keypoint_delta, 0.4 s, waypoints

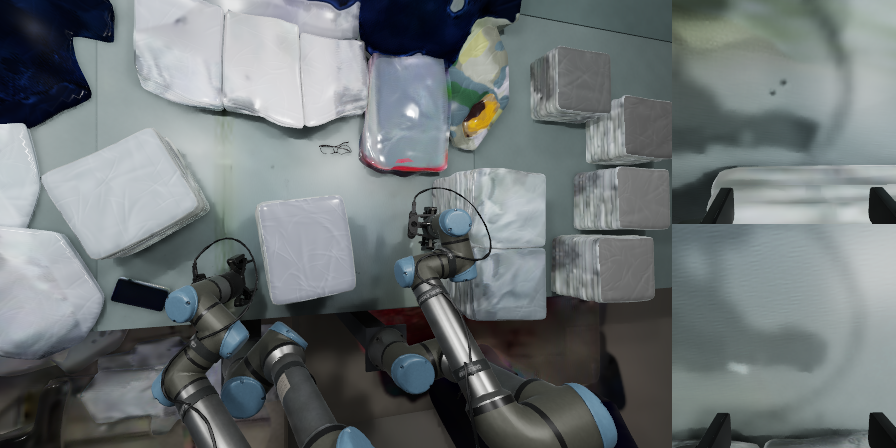R 560 998 -9, 21 98 -6, 11 4 99, 88. L -31 1014 -152, 45 89 8, -16 -1 99, 88. Camera 1081, 23 97 1, 97 -23 0

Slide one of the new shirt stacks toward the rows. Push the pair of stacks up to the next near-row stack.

R502533441560481501562473501 L502505500501501500502499500
